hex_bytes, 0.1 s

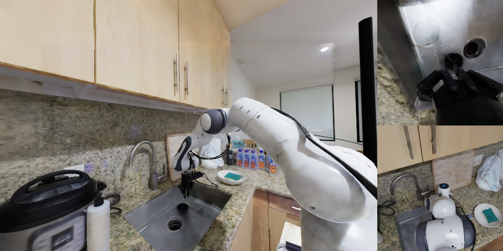R -26 497 859, 0 100 -1, -76 0 -65, 26. Camera 590, 0 -1 100, 100 2 0

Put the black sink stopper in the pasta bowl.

7E67F8859800800800B74
